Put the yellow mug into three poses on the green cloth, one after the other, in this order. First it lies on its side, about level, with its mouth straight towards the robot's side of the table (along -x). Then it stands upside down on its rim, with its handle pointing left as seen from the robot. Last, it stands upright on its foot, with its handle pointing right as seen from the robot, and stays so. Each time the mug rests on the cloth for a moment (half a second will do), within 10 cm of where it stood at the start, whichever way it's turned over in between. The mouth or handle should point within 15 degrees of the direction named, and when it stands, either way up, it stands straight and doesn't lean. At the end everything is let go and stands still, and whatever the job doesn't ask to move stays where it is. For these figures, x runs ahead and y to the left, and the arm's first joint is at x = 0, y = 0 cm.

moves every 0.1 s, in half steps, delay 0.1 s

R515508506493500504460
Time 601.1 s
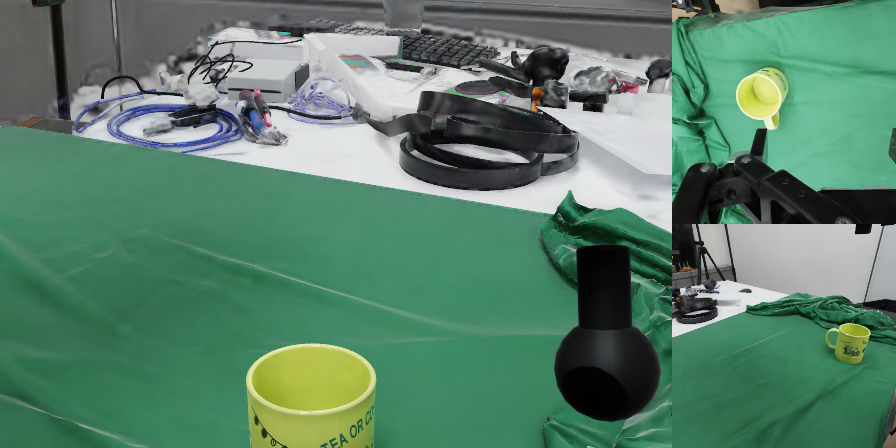C524 R465535402513598488418517554088e407439305

R530516511483498510460
R547526517475498517461
R560530524469496519471
R572534527464496522481
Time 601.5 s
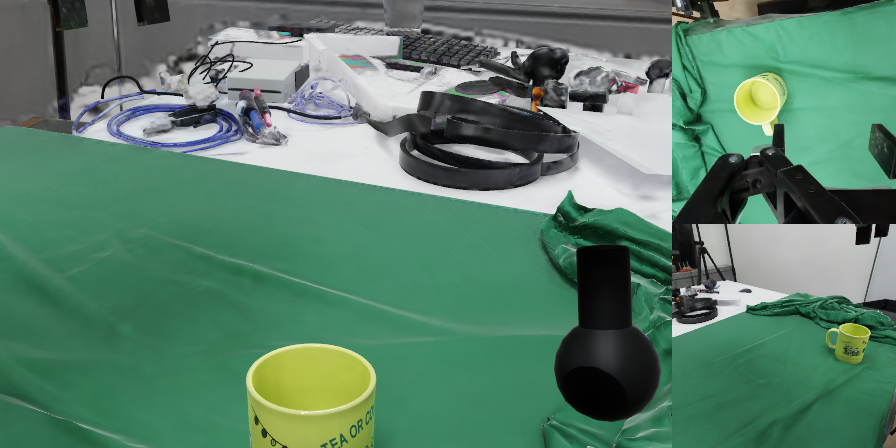C524 R466538402509598483417516553060e410438310

R576538528460496521491
R575540530460496523500
R573542530460494523500
R571544529460494523500
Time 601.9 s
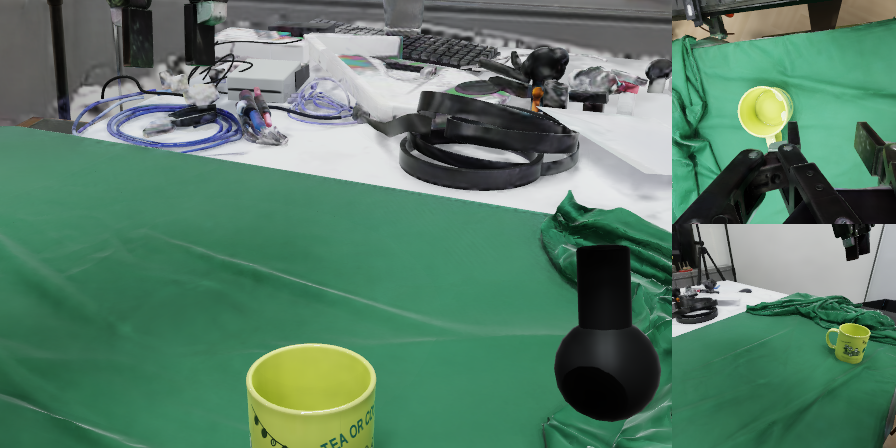C524 R475545406497594466414515548046e424435331

R571544529460494521500
R569546529460494521500
R567546528460494521500
R566548526460496523500
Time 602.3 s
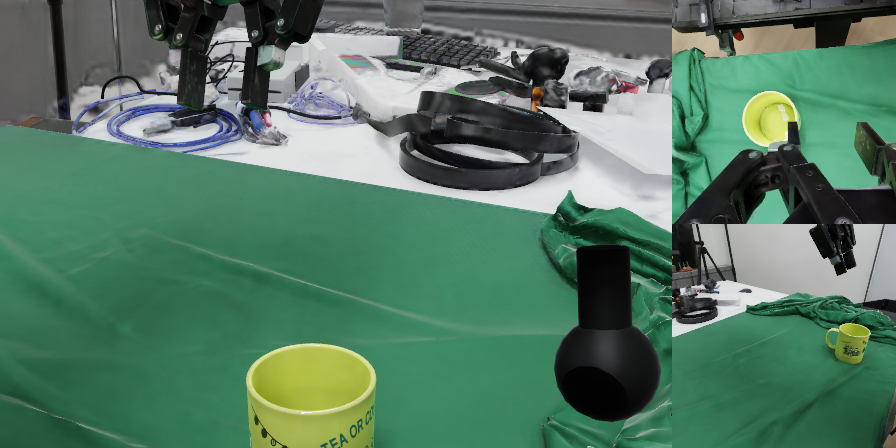C524 R482553409489586450411514544046e437439350

R566550526460496523500
R566552526461496524500
R564554525461494524500
R562554525462494522500
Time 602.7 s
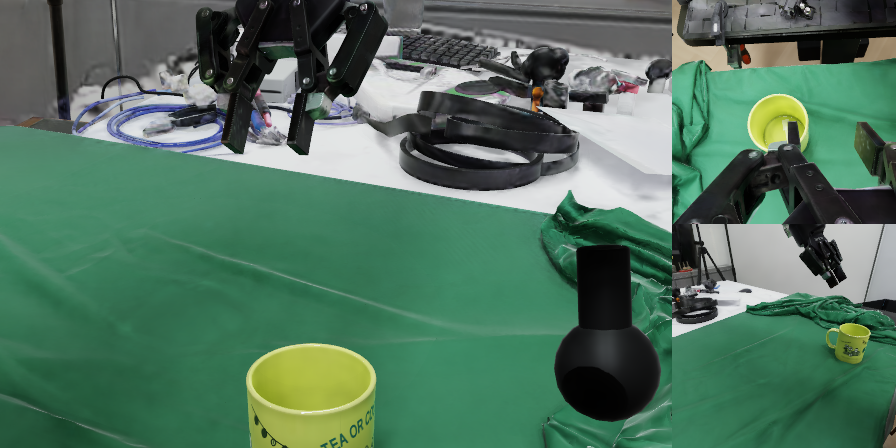C524 R488560411482575437409512540046e447447365

R558554524462494522500
R554556523464496522500
R553556521464496522500
R549558518464496520500
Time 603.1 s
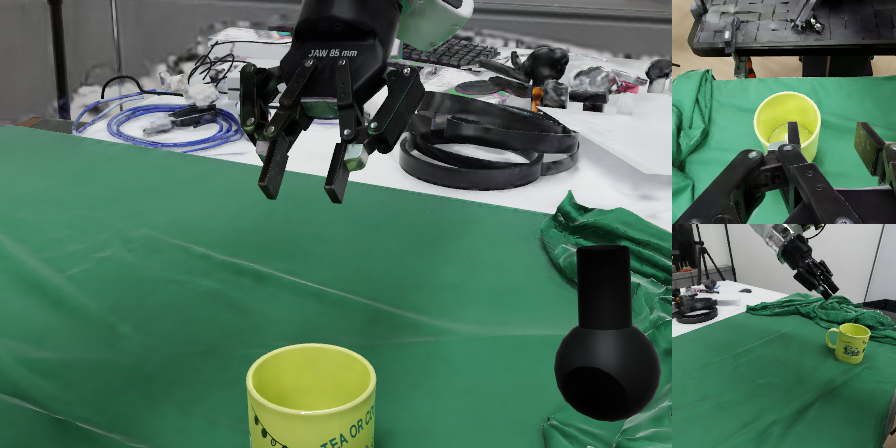C524 R493569413476561425407508537046e457462379

R545558517466496521500
R539558516467496519500
R536558515467494519500
R532556512469494517500
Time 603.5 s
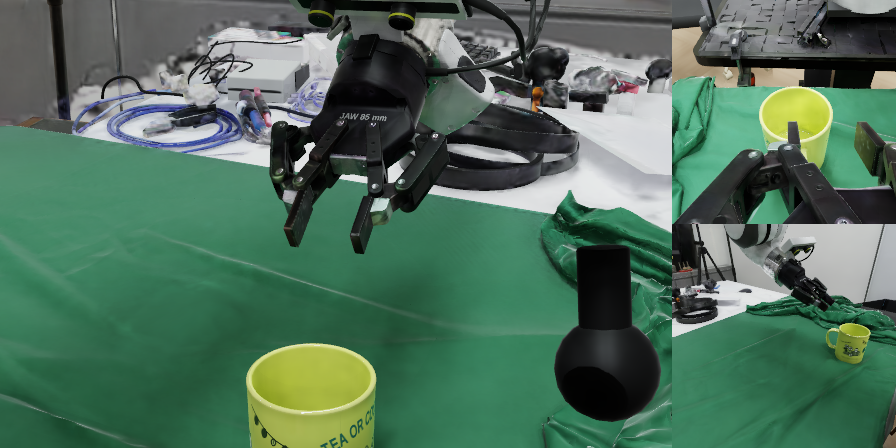C524 R497578413471546416406504535046e464481389

R527554508469494517500
R521542507476496513500
R519532508481496510500
R516514510488496505500
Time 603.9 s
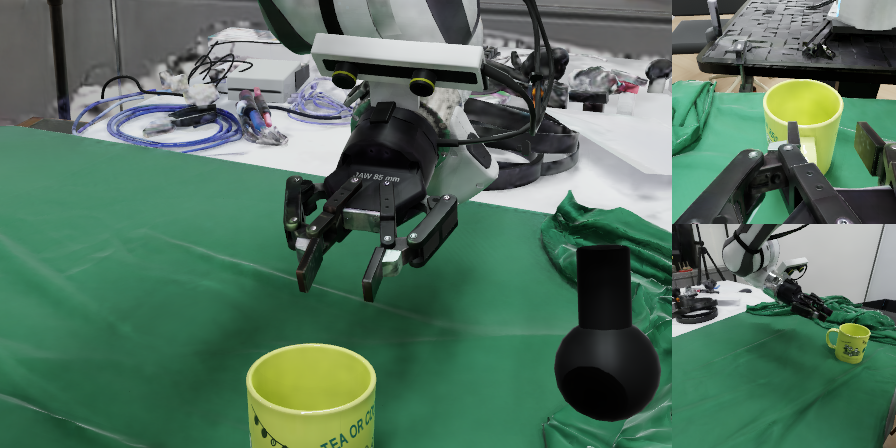C524 R499586413469531410406500533046e467500395

R516500510493496503500
R514490510
R515486508
R513486505
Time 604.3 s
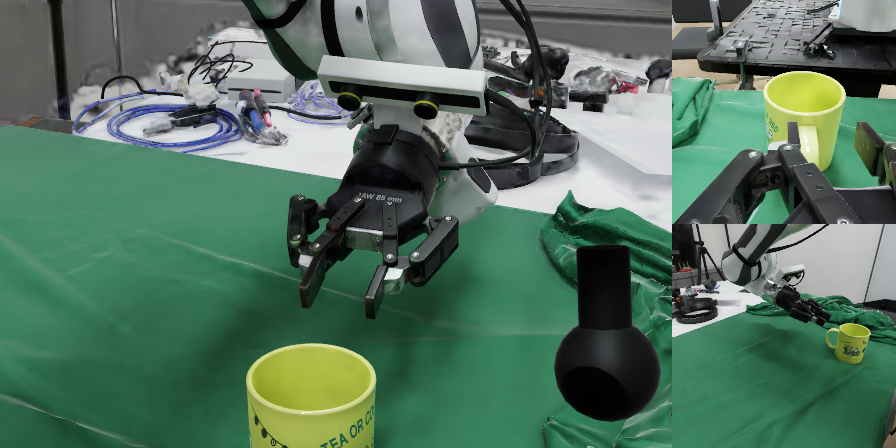C524 R499589414469528409405499532046e467508396

R512488501
R508494500
R504498499
hold
